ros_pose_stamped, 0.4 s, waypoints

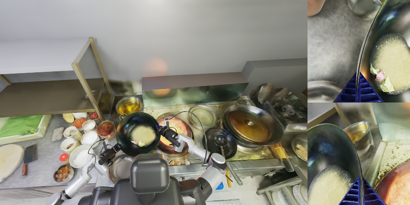R 566 -84 223, 79 55 -25, 45 -81 -37, 5. L 430 226 173, 78 -27 -57, 21 -74 64, 3. Camera -92 -43 1227, 68 -2 -73, -6 -100 -2
right_pose: {position: {x: 0.5656, y: -0.0844, z: 0.2227}, orientation: {x: -0.787, y: -0.085, z: -0.535, w: 0.294}}
right_gripper: {position: 0.0050}
left_pose: {position: {x: 0.4297, y: 0.2259, z: 0.1734}, orientation: {x: 0.852, y: 0.243, z: 0.379, w: 0.266}}
left_gripper: {position: 0.0031}

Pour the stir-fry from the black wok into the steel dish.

right_pose: {position: {x: 0.5747, y: 0.0408, z: 0.2371}, orientation: {x: -0.737, y: -0.179, z: -0.555, w: 0.341}}
right_gripper: {position: 0.0000}
left_pose: {position: {x: 0.3839, y: 0.3163, z: 0.1650}, orientation: {x: 0.798, y: 0.308, z: 0.457, w: 0.245}}
left_gripper: {position: 0.0000}
